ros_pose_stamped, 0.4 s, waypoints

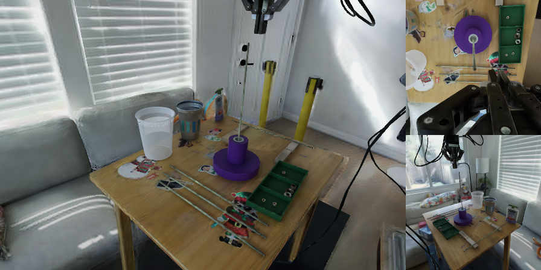R 538 -16 384, 1 0 -100, -98 20 -1, 7. Camera 380 534 424, 41 -77 -48, -88 -48 2
pose: {position: {x: 0.5376, y: -0.0165, z: 0.3838}, orientation: {x: -0.632, y: 0.775, z: -0.003, w: 0.005}}
gripper: {position: 0.0073}

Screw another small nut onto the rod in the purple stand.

pose: {position: {x: 0.5570, y: -0.0199, z: 0.3806}, orientation: {x: -0.637, y: 0.770, z: 0.000, w: -0.001}}
gripper: {position: 0.0001}
